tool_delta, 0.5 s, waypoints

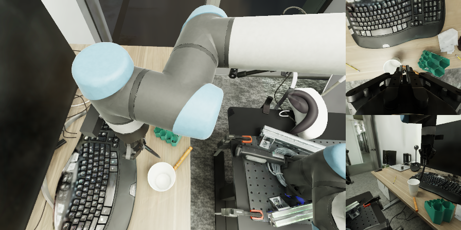R -84 472 163, 2 100 0, 17 0 98, 8. Camera 727, 0 89 46, 100 0 0

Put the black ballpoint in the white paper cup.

R507449507500501499492
